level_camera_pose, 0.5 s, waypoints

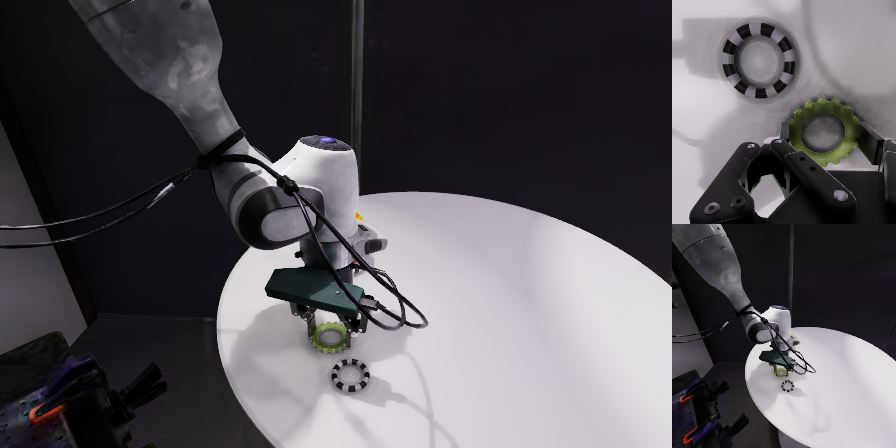R -16 501 497, 0 100 -1, -94 0 35, 66. Camera 509, -1 49 87, 100 1 0
R496625374500600499406500535066

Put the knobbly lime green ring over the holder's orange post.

R498586392500600499406500535050
